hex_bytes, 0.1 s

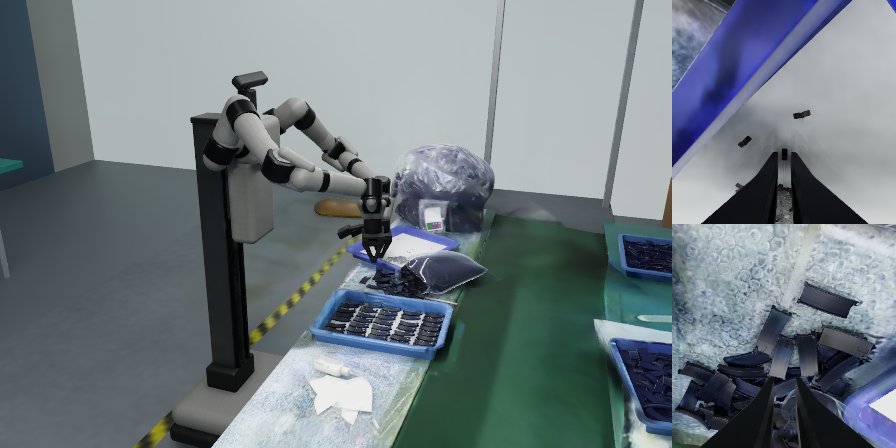R 118 738 1709, 5 100 -2, 8 2 100, 14. L 157 813 1914, 0 100 0, 0 0 100, 8. Camera 836, 0 34 94, 100 0 0

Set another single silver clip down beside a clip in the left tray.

7FF8077FF800800800CA57E581C7BA8057EF7EDCA9
